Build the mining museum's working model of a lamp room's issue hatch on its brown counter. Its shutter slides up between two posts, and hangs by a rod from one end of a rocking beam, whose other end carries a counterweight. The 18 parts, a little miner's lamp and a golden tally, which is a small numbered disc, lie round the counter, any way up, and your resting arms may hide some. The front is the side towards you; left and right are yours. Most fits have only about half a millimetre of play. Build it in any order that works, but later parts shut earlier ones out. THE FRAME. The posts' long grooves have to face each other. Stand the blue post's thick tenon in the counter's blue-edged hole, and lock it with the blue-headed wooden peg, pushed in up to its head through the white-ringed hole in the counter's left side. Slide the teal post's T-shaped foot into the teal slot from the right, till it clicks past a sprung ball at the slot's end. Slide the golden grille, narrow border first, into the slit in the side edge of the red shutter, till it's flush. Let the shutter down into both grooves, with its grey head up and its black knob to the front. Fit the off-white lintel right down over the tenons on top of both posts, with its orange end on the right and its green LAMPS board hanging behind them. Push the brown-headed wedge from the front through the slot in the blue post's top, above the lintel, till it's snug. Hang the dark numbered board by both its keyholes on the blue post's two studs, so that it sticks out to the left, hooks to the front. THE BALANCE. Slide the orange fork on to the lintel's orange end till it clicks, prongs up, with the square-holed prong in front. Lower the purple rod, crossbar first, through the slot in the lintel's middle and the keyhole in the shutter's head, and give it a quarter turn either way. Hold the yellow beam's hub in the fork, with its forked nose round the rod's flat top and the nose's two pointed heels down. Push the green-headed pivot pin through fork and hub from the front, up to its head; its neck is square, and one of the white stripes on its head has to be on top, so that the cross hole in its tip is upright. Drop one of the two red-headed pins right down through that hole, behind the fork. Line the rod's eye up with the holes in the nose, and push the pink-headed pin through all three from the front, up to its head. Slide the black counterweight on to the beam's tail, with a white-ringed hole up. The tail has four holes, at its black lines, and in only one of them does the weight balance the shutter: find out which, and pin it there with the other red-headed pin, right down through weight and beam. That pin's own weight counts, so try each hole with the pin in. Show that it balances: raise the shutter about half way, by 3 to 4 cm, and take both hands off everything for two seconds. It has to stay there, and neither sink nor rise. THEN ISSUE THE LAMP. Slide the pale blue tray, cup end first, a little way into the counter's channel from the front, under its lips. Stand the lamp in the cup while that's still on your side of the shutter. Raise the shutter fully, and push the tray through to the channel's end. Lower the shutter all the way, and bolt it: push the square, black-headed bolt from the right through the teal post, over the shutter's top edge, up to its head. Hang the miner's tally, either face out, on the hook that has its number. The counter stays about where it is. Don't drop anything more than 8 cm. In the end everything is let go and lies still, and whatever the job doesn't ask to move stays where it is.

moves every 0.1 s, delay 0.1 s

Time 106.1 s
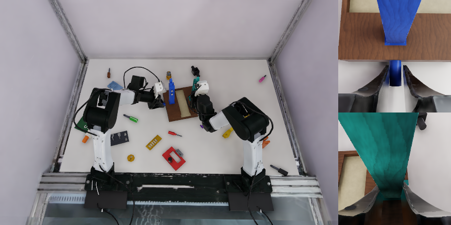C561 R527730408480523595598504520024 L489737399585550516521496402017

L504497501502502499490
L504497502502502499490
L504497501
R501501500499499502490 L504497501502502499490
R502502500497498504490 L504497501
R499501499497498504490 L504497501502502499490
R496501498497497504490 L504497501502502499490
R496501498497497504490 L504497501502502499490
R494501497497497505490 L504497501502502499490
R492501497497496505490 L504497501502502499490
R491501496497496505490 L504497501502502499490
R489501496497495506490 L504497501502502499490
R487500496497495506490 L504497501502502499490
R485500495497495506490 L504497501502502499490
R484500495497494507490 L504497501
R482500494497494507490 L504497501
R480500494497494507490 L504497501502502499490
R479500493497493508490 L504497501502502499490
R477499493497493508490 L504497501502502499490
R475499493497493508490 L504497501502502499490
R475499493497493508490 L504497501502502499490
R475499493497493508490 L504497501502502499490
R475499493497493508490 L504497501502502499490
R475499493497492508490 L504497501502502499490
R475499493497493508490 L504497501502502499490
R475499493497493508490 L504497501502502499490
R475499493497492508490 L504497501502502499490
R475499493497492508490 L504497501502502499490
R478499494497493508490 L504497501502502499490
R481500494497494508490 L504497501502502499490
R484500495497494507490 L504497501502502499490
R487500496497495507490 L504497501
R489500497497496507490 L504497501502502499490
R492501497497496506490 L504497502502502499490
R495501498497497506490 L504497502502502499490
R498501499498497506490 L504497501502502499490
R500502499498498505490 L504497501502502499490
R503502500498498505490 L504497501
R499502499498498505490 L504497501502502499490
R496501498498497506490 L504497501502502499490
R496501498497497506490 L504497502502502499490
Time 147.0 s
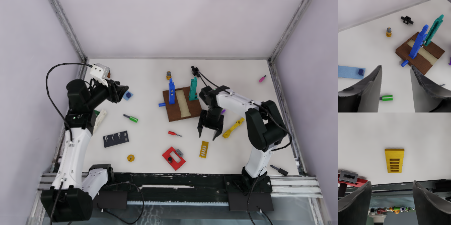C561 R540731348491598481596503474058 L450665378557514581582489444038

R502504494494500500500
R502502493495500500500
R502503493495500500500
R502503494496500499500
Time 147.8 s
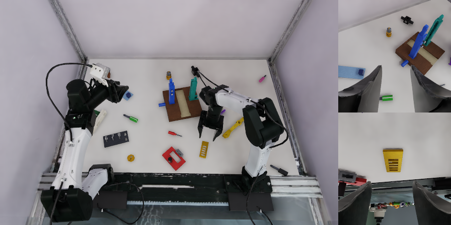C561 R540732347492597477596502474058 L450665378557514581582489444038

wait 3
R499508498
R498515497
R498520495501499500500
R498519495
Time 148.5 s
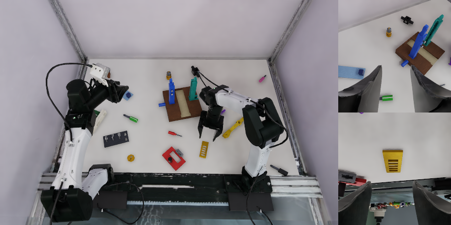C561 R540733347492597476596502474058 L450665378557514581582489444038

R498518495
R497516498
R497516496
R498517496
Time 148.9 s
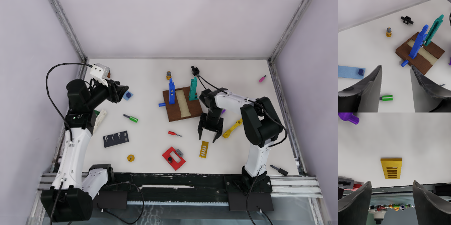C561 R540738346492597477596502474058 L450665378557514581582489444038

R497516495501500500500
R497516495
R497514495
R497511496
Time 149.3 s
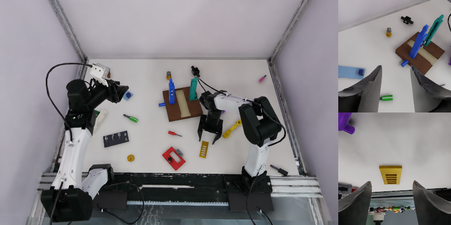C561 R540740346491597477597502474058 L450665378557514581582489444038

R497509496
R497507496
R498506496
R498506495
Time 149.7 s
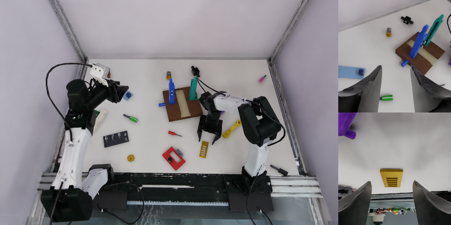C561 R540741346491597478597503474058 L450665378557514581582489444038

R498506495
R498505496
R499503498
hold
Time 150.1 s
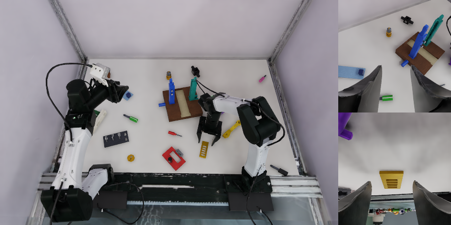C561 R540743345492597477597502474058 L450665378557514581582489444038

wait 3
R500500500
R500501500
R500503500
R500504500
R500505500
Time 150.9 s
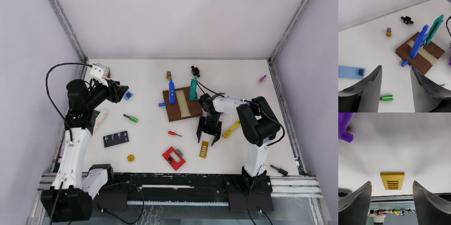C561 R540743345491597477596502474058 L450665378557514581582489444038

R500505500
R500505500
R500504500
R500504500
